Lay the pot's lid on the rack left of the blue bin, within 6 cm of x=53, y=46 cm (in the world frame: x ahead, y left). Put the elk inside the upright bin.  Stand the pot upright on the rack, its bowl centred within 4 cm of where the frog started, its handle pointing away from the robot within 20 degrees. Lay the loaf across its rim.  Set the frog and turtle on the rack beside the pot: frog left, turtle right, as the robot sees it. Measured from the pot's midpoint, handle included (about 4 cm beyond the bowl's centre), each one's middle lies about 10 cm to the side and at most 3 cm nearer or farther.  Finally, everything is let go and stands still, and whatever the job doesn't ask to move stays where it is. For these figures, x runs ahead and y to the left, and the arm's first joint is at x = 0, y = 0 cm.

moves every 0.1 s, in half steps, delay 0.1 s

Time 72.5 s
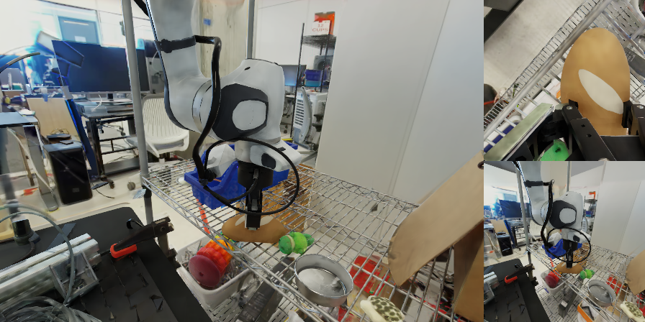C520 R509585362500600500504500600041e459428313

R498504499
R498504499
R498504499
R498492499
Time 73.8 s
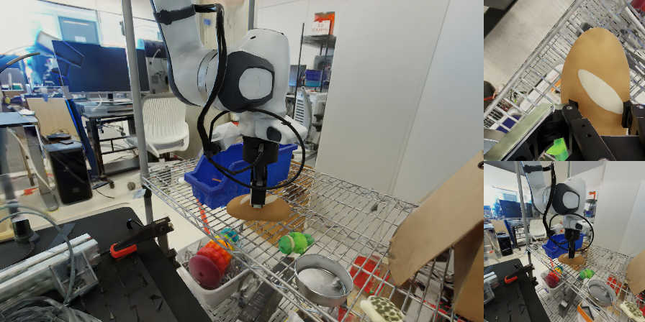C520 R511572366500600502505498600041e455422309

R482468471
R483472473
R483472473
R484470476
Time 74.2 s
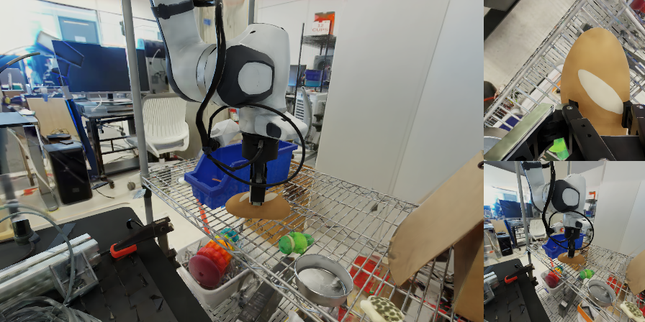C520 R510571365500600501505499600041e454420308

R486472481
R492476488
R496484494
R499494497
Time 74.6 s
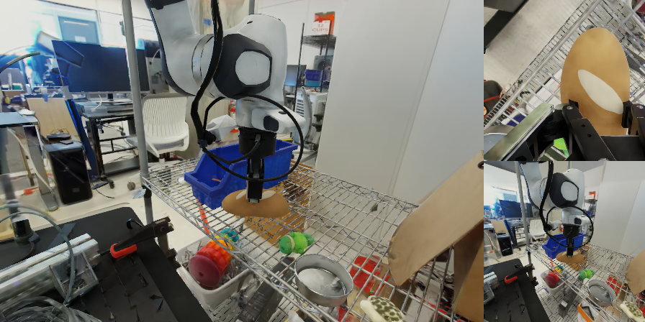C520 R508568362500600499504501600041e452418306

hold
R502506501
R503506503
R505506504
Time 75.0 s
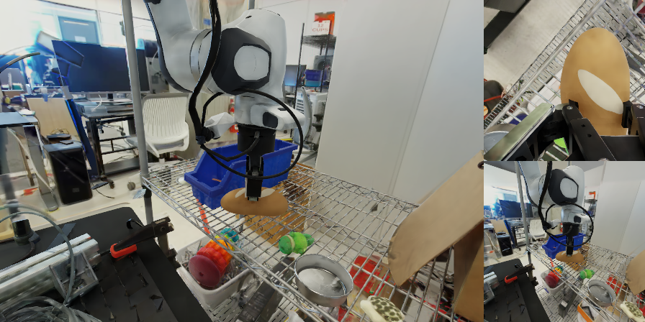C520 R508567362500600499504501600041e451417305

R505506504
R505506504
R505506504
R505506504
R505504504
R505504504
R506502507
R505500504
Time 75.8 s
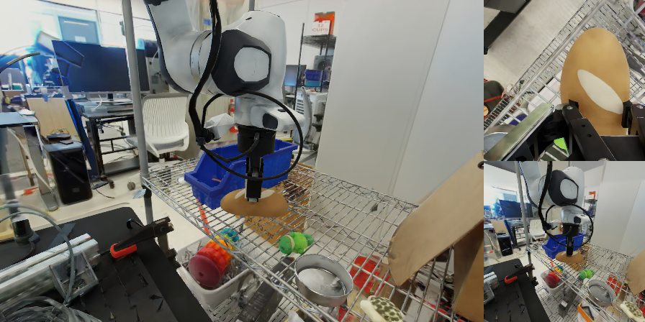C520 R508568362500600499504501600041e452417305

R503500503
hold
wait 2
R513500484502504501490
R528498469502506501490
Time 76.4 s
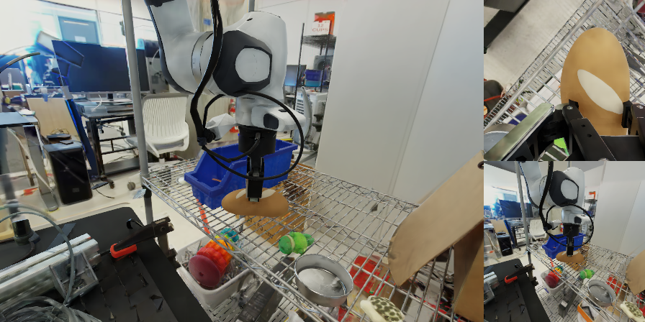C520 R508568362500600499504501600041e452418305

R560496430502532501490
R587494398502554501490
R607494370502578501490
R613496357504592502490
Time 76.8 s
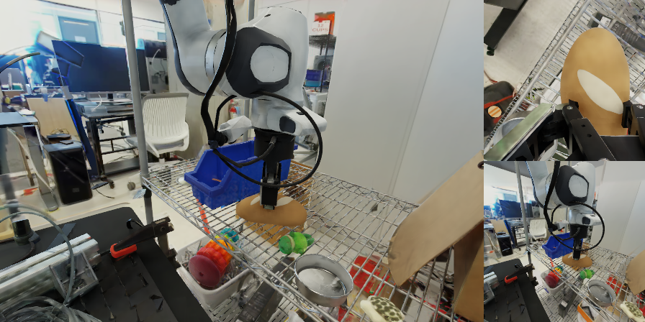C520 R521567349501600498526501597041e455418303

R598508370504586502490
R583520387503574503490
R552540433503550503490
R528558469503530503490
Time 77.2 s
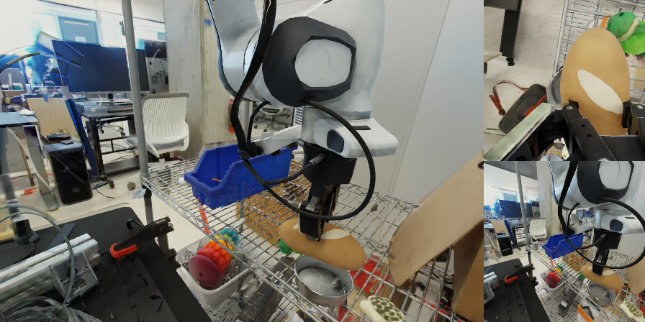C520 R535568330501600498558501581041e460419299

R510560496503516503490
R501556509504508502490
R499538513506504502490
R499520513506504502490
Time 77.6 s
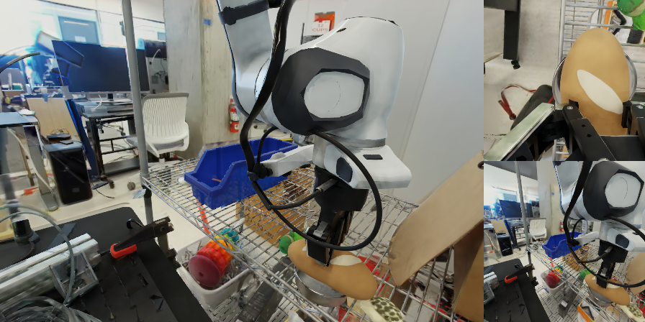C520 R538575327501600497565502576041e464423301

R501508509506504502540
R499506508506504502540
R497508507506504502540
R495506507506504502531
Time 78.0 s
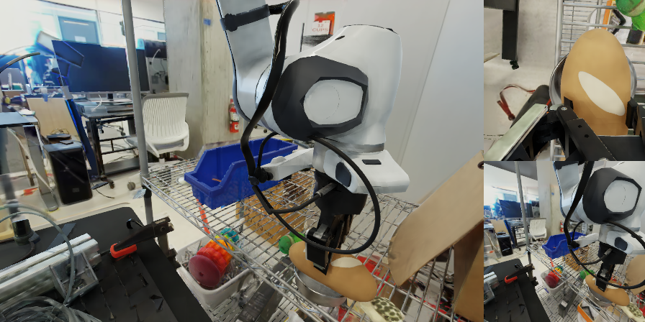C520 R538577327500600498565501576059e465424302

R498504506504502502521
R498500504504500502512
hold
hold
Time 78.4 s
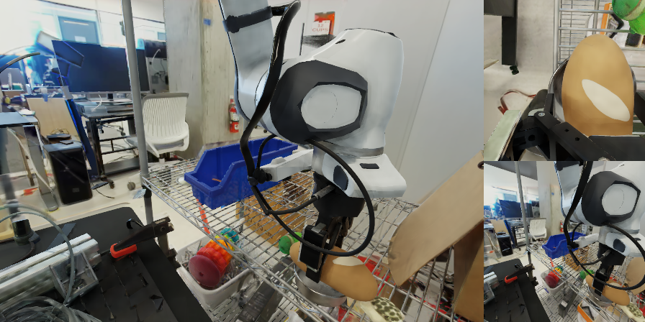C520 R538577328500600499567501574081e466425302

hold
hold
hold
hold
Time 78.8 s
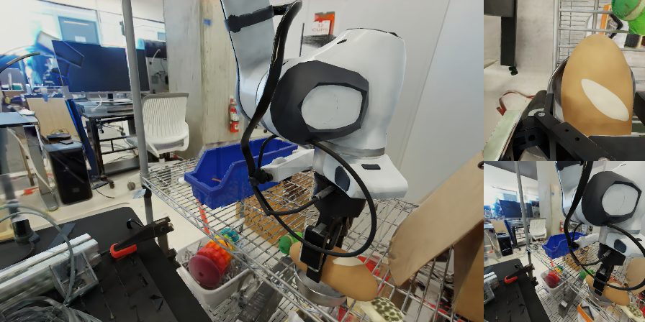C520 R538577328499600500566500575081e466425301

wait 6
R498482499
R498468499
R498428499
R495396496
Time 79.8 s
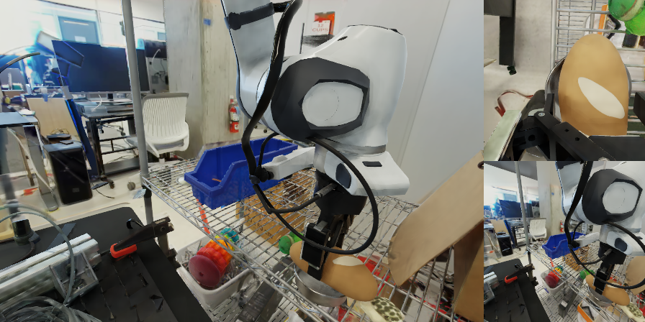C520 R539575329500600501566499575081e464422300

R489362491
R484340487
R476348485495502502509
R472366484495504502509
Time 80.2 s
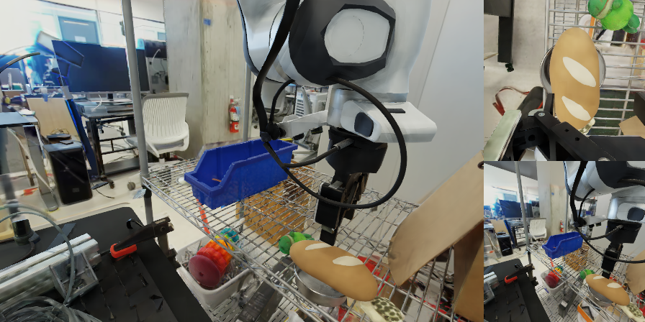C520 R541555330500600503565498576083e458415294

R471402481493504501506
R474434480493504501500
R477466482491504501500
R481488483490504502500
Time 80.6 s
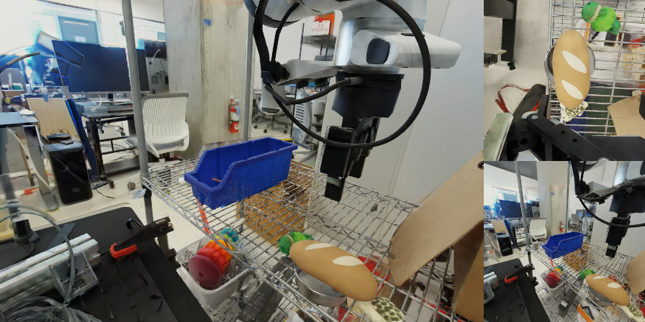C520 R540541330500600504564497576089e451408288

R483498484490504502500
R485502483491504501500
R487500484491506501500
R489500485491506501500
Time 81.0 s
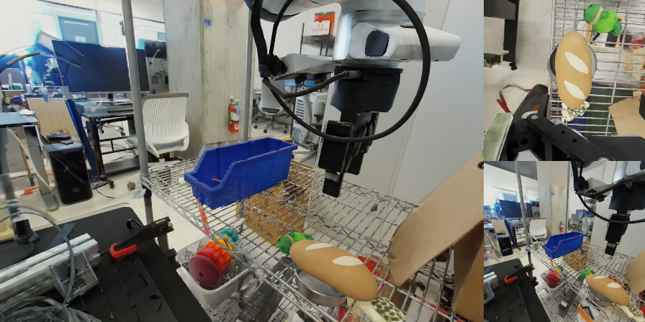C520 R539541330500600503564498576089e450407288

R489498489493504501500
R493496495
R497496497
R499496497
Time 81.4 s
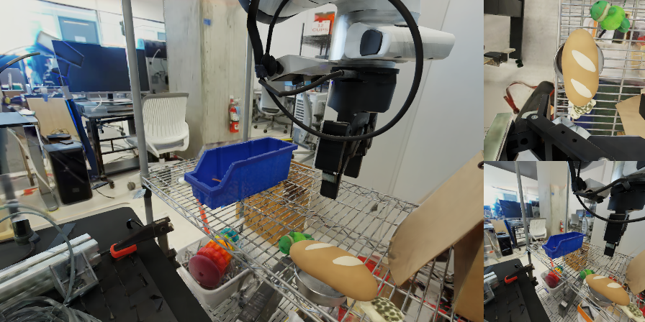C520 R538541328500600499566501575089e449407288

hold
hold
hold
hold
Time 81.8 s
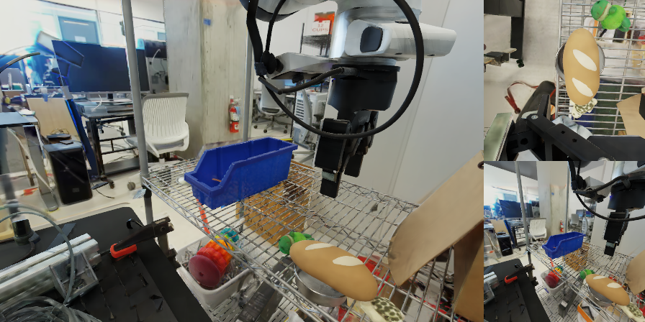C520 R538541328499600499566501575089e449407287

hold
hold
hold
hold
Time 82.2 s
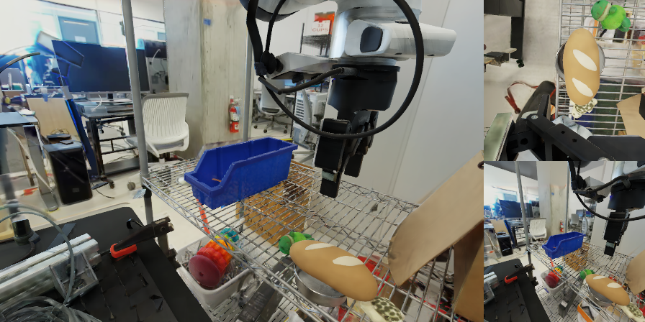C520 R538541328499600499566501575089e449407287

hold
hold
hold
hold
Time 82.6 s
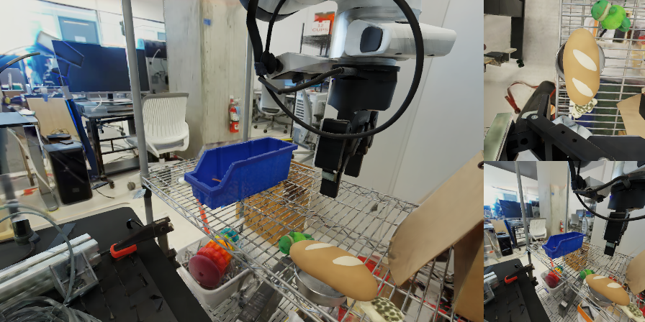C520 R538541328499600499566501575089e449407287

hold
hold
hold
hold
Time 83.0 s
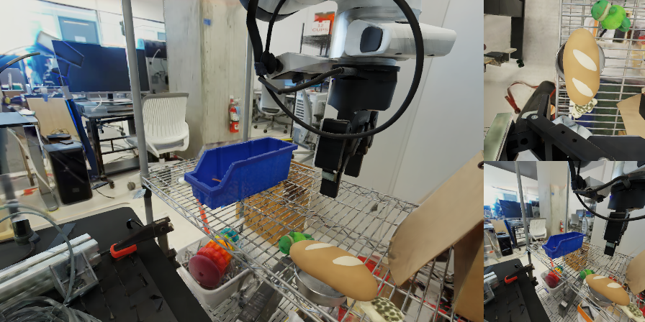C520 R538541328499600499566501575089e449407287

done
